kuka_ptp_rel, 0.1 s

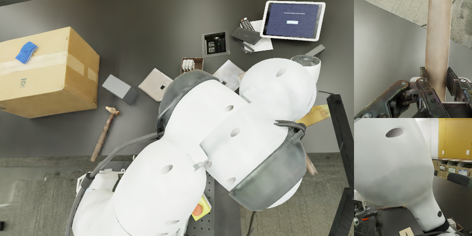R joints -45 50 -4 -101 -25 139 -54, 341 -486 100, -36 -9 -93, -42 91 7, 31. Camera 147 -203 954, 28 20 -94, 3 -98 -20

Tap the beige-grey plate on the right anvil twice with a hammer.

PTP_REL {A1 0.04, A2 1.63, A3 0.53, A4 2.06, A5 0.67, A6 -0.59, A7 0.53}
GRIP(0.2)
